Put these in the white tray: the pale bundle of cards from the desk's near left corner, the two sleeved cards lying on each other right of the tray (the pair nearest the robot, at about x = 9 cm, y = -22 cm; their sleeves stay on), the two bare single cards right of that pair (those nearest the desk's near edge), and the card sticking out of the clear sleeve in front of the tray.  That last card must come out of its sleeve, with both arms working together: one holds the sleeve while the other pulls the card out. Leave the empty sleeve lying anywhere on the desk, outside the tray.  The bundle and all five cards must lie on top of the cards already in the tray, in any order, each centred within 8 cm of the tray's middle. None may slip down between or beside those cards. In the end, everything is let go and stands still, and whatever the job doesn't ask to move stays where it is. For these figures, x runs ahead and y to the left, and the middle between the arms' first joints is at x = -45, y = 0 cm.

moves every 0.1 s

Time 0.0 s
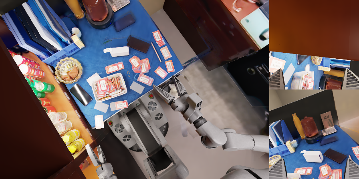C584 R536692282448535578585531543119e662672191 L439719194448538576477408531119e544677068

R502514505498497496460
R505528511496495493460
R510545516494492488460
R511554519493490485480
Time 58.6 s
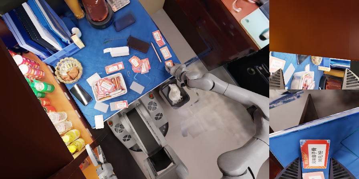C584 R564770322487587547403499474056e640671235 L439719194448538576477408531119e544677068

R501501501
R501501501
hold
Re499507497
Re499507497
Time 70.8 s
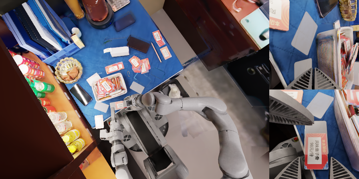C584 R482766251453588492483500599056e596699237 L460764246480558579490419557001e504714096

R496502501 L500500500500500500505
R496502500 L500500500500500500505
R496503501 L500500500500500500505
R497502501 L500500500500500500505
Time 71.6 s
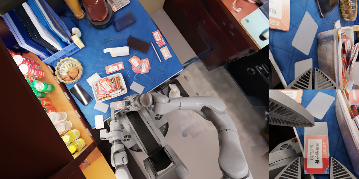C584 R480768251453588492483500599056e595699238 L460764246480558579490419558001e503714096

R500501503 L499502502500500500505
R500502501 L498503503500500500505
L498503503500500500505
L498503503500500500505
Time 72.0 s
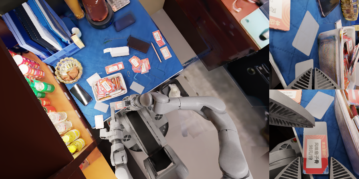C584 R480768251452588492483500599056e595699238 L460766246480559579490419558001e503714097

R500502501e501495506 L498502502500500500505
R500502501e501494507 L498502502501500500505
R500499505 L498503502501500500505
R500501500 L499504502500500500505
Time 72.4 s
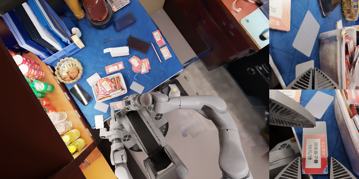C584 R480769252453588492483500599056e595697239 L459767247481558579490419557001e502715098

L498504502500500500505
L498502502500500500505
R500502499 L498503501500500500505
Re502493508 L499504501500500500505
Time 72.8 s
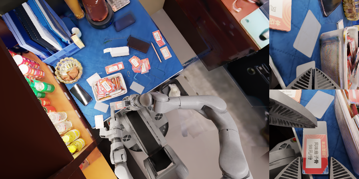C584 R480769251453588492483500599056e595697239 L459768248481558579489419558001e502715098

Re502492508 L499503500500500500505
R499499506 L499501500500500501505
R500502499 L499501500500500501505
R500503498 L499503500500500500505
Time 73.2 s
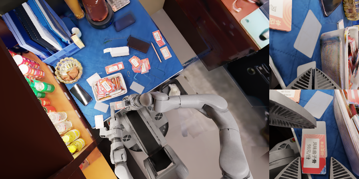C584 R480769252452588492483499599056e596696241 L459769248481558579490419557001e502715098

R501503498 L499503500500500500505
R501503498e502492507 L499501500500500500505
R501503498e502491508 L499500500500500500505
R500500500500500500500 L500500500500500500505
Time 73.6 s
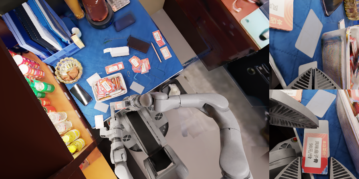C584 R480770251453588492483500599056e596694242 L459769248481558579490419558001e502715098

R500500500 L500500500500500500505
L500500500500500500505
L500500500500500500505
L500500500500500500505
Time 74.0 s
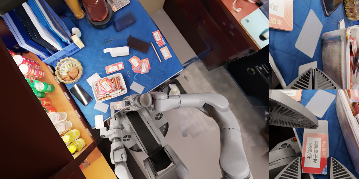C584 R480770251453588491483500599056e596694242 L459769248481558579490419558001e502715098

L500500500500500500505
L499500500500499500505
L499500500500499500505
L499501500500500500505
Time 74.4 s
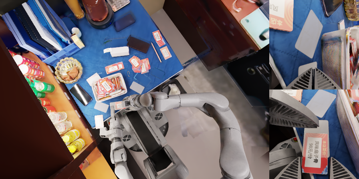C584 R480770251453588491483501599056e596694243 L459769248480558579489419557001e502715099

L500501500500500501505
L500501500500500501505
L500501500500500500505
L500502499500500500505
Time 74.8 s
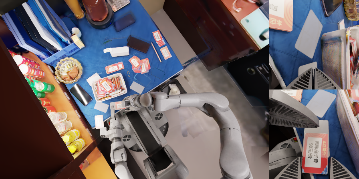C584 R480770251453588491483501599056e596694243 L459769248480558579490419557001e502715099

L500502499500500500505
L500502499500500500505
L500502499500500500505
L500502499500500500505
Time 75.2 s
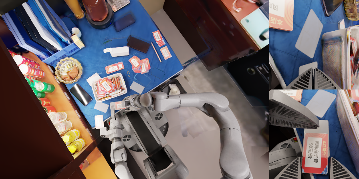C584 R480770251453588491483501599056e596694243 L459770248480558579490419557001e502715098

L500502499499500500505
L499502500499500500505
L499501500500500500505
L499501500500500500505
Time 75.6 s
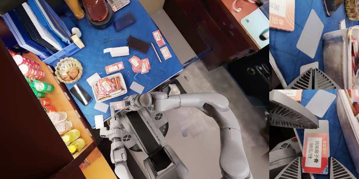C584 R480770251453588491483501599056e596694243 L459770248480558579490419557001e502715099

L500502500500500500505
L500502500500500500505
L500502500500500500505
L500500500500500500505
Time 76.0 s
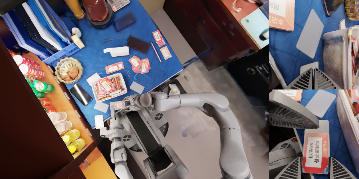C584 R480770251453588491483501599056e596694243 L459770248480558579490419557001e502715098

L500500500500500500505
L500500500500500500505
L500500500500500500505
L500501500500500500505
L500502500500500500505
R500500500501500500495 L500502500500500500505
R500500500500500500495 L500502500500500500505
R501500499500500500491 L500502499500500500505
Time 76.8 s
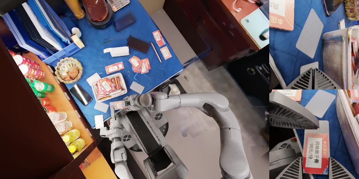C584 R480770251453588492483500599051e596694243 L459770248480557579490418557001e502715098

R501501499500500500491 L500502499499500500505
R500500499500500500491 L500502499499500500505
R500500499500500500495 L500502499499500500505
R500500500500500500495 L500502499499500500505
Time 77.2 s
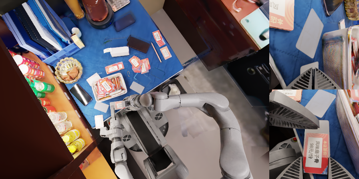C584 R480770251453588492483500599049e596694243 L459770248480558579490418557001e502715099

R500500500500500500495 L500502499500500500505
R500500500500500500506 L500502499500500500505
L500502499499500500505
L500502499499500500505
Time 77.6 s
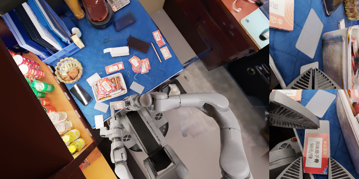C584 R480770251453588492483500599049e597694243 L459770248480557579490418557001e502715099

L500502499499500500505
L500502499499500500505
L500502499499500500505
L500502498500500500505
R501499500 L500502498500500500505
R503499500 L500502499499500500505
R506499501 L500502499499500500505
R509499502 L500502499499500500505
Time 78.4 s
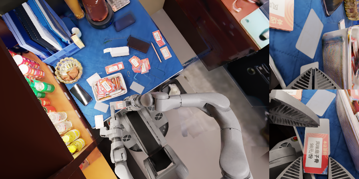C584 R482770251453588492483500599049e598693243 L459770248480558579490418557001e502715099

R510499502e512491506 L500502499500500500505
R509499501e513490507 L500502499500500500505
R510498503 L500502499500500500505
R510499504 L500502499499500500505
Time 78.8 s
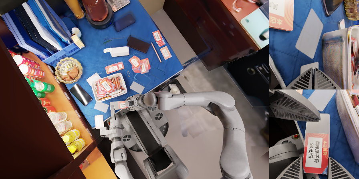C584 R486770251453588492483500599050e602691244 L459770249480557579490418557001e502715099

R509499503 L500501499499500500505
R510500502 L500502498499500500505
R511500502 L500502499500500500505
R510500501500500500493e512491504 L500501499500500500505
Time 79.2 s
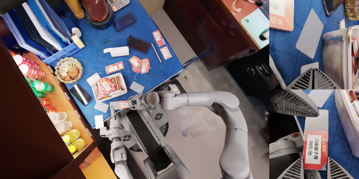C584 R489770252453588492483500599044e606689244 L459770248480558579490418557000e501715099

R510500500500500500495e511490504 L500501499500500500505
R511500503500500500495 L500501499500500500505
R500500500 L500501499500500500506
R500500500 L500501499500500500506
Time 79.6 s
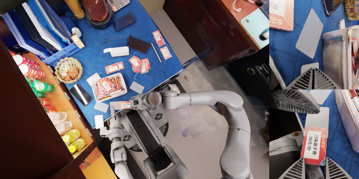C584 R492770252452588492483500599039e609687245 L459770248481558579490418557000e502715099

L500501499500500500505
R502500501 L500501499499500500505
L500501499499500500505
L500501499500500500506
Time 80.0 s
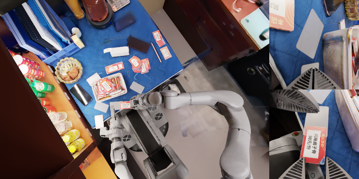C584 R492770252453588492483500599039e609687245 L459771248480558579490418557000e502715098

L500501500500500500506
L500501500500500500506
L500501500500500500506
L500501500500500500506
R499493500501497499518 L500501500500500500506
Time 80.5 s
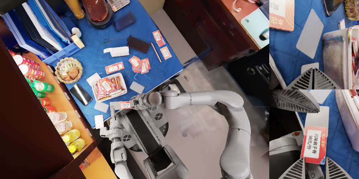C584 R492770252453588491482500598042e609686246 L459771248480557579490418557000e502715098

R499487500502495499518 L500501500499500500506
R496487503507480496511 L500501499499500500506
R497492503511466492500 L501501499500500500506
R488483510514461493500 L501501500500500500506
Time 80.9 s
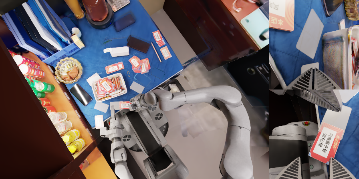C584 R494769249466593485449496586055e602678253 L459771248480557579490418557000e502715098

R483480511514460494500 L500501500500500500506
R484482508513460494500 L500501500499500500506
R485484507513460493500 L500501500499500500506
R487487505513459493500 L500501500500500500506
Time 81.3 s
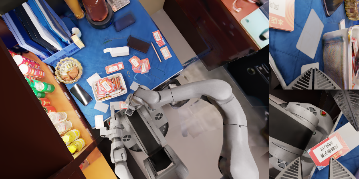C584 R492766249486598487410493543055e587666260 L459771248480558579490418557000e502715098

R487489504513459493500 L500501500500500500506
R488492502513459494500 L500501500500500500506
R488494501512459495500e463469502 L500501499499500500506
R490496500510459500500e479468504 L500501499499500500506
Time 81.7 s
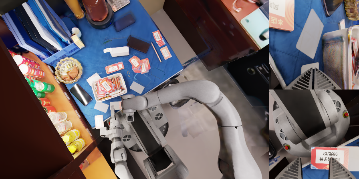C584 R491765249499600497400499492055e573658261 L459771248480558579490418557000e502715098

R485492504508458506500 L500501499500500500506
R490496501506457507500 L501501500500500500506
R493500499506457506500 L501501500500500500506
R494501498506458506500 L500501500500500500506
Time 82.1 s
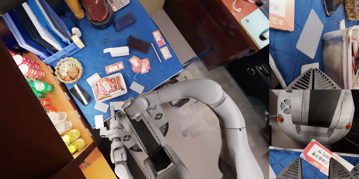C584 R486765249488599505429495430055e573650262 L459771248480557579490418557000e502715098

R494502498506458506500 L500501500500500500506
R496502498506458505500 L501501500499500500506
R496503498506458505500 L501501500499500500506
R497503498505462505500 L500501499499500500506
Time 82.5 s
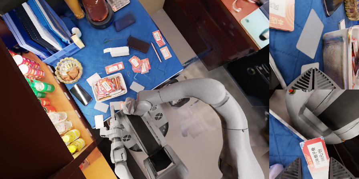C584 R484766249476597503482499402055e574647263 L459771248480558579490418557000e502715098

R498503497504465504500 L500501500500500500506
R499501498502481502500e505503500 L501501500500500500506
R500499499501495500500e503506500 L501501500500500500506
L500501500500500500506
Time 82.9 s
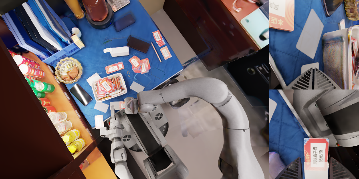C584 R484766249474596500505502400055e576647263 L459771248480557579490418557000e502715098

L500501500500500500506
L501501500499500500506
L501501499499500500506
R498504500 L500501499499500500506
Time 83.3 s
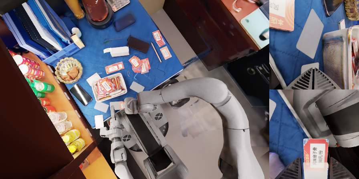C584 R484767249474597500506502400055e576648263 L459771248480558579490418557000e502715098

R498508500 L500501500500500500506
R498506499 L500501500500500500506
R499505499 L500501500500500500506
R499506500 L501501500500500500506
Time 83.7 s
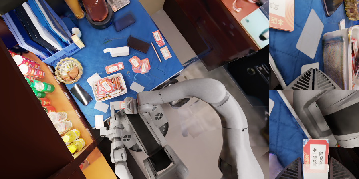C584 R483769249474596501506502400055e575649263 L459771248480558579490418557000e502715098

R500506500 L501501500500500500506
R500505499 L500501500499500500506
R500504500 L500501500499500500506
R500503500 L501501499500500500506
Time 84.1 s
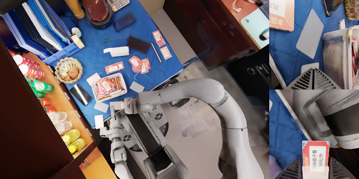C584 R483770249474596501506502400055e575650263 L459771248480558579490418557000e502715098

R500502500 L501501499500500500506
R499502500 L500501500500500500506
R499503500 L500501500499500500506
R500503500 L500501500499500500506
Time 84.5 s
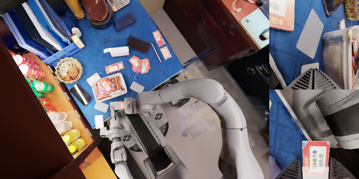C584 R483771249474596501506502400055e575650263 L459771248480558579490418557000e502715098

L500501500500500500506
L500501500500500500506
R500502500 L500501500500500500506
R500502500 L500501499499500500506
L500501499499500500506
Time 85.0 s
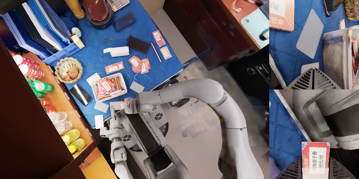C584 R483771249474596500506502400055e575651263 L459771248480558579490418557000e502715098

L500501500500500500506
L500501500500500500506
L500501500500500500506
L501501500500500500506
R500501500 L501501500499500500506
L500501499499500500506
L500501499500500500506
L500501500500500500506
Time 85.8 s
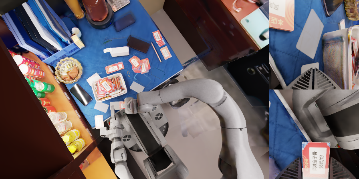C584 R483772249474596500506502400055e575651263 L459771248480558579490418557000e502715098

L500501500500500500506
L500501500499500500506
L500502500499500500506
R500500500500500500495 L501502500500500500506
R500500500500500500495 L501501500500500500506
R500499500500500500495 L501501499499500500506
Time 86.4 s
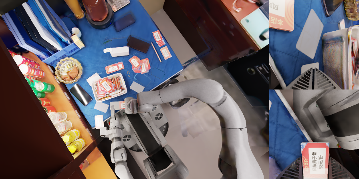C584 R483772249474596501506502400051e575651263 L459771248480557579490418557000e502715098

R500499499499500500495 L501502499499500499506
R500499499499500500495 L500502499500500499506
R500499498500500500495 L501501500500500500506
R500499498500500500508 L501502500499500500506
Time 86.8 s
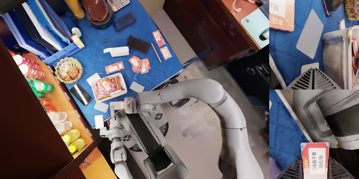C584 R483772249474596501506502400050e575651263 L459771248480557579490418557000e502715098

L501502500499500500506
L500501499500500500506
L501501499500500500506
L501501500499500500506
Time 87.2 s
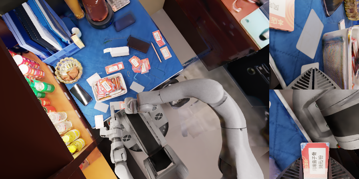C584 R483772249474596500506502400050e575651263 L459771248480557580490418557000e502715098

L501502500499500500506
L500502500499500500506
L500501500500500500506
L501501500500500500506
L501501500500500500506
L501502500499500500506
R501500501 L501502500499500500506
R503499501 L500502499500500500506
R504499501 L501502499500500500506
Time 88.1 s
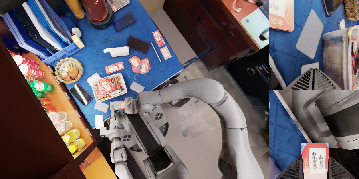C584 R484771249473596500506502400050e575650263 L459770248480557580490418556000e502715098

R505500501 L501502499499500500506
R506501501 L500502499499500500506
R507502501 L500502499499500500506
R507502502 L500502499499500500506
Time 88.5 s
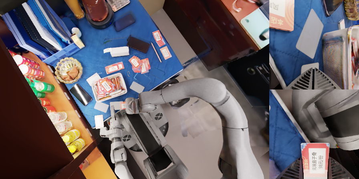C584 R485771248473596500505501400050e577650263 L459770248480557580490418557000e502715098

R507502502 L500502500499500500506
R507501503 L500502500499500500506
R507501503 L500502500499500500506
R506501503 L501502499500500500506
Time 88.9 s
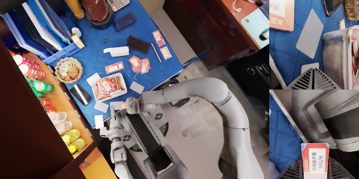C584 R487771248473596500506501400050e579650263 L459771248480557579490418557000e501715098

R506502503 L501502499500500500506
R506502503 L500502499499500500506
R506501503 L500501499499500500506
R506501503 L500501500499500500506
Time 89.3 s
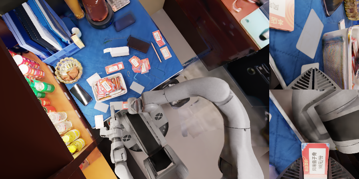C584 R489771248473596500506501400050e580650264 L459771248480557579490418557000e502715098

R504501503 L500502500499500500506
R504501503 L501502500500500500506
R505500503 L501501499500500500506
R505500503 L501502499499500500506
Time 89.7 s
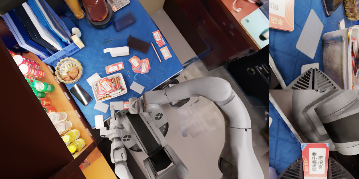C584 R490771248474596500506501400050e581650264 L459771248480557580490418557000e502715098

R505501503 L501502499499500499506
R505500503 L500501499499500499506
R504499504 L500501500499500500506
R504499504 L500501500500500500506
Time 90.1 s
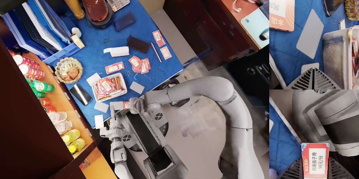C584 R492771249474596500506501400050e583649264 L459771248481558579490418557000e501715098

R503500503 L501502500500500500506
R502501503 L501502500500500500506
R501501503 L501501499499500500506
R501501503 L501501499499500500506
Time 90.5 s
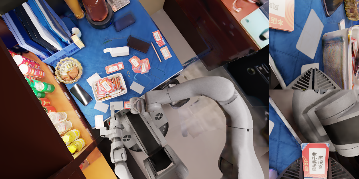C584 R492771249474596500506501400050e583649264 L459771248480558579490418557000e501715098

R501501502 L501502499499500500506
R501501502 L501502500500500500506
R501501502 L501501500500500500506
L501501499499500500506
